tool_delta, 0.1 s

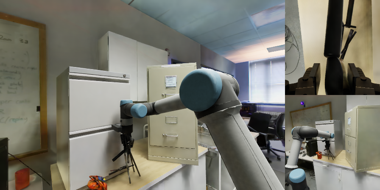R -99 326 761, 0 100 0, -58 0 82, 30. Camera 529, 0 -1 100, 100 2 0

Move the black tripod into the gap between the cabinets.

R495498492500500498470
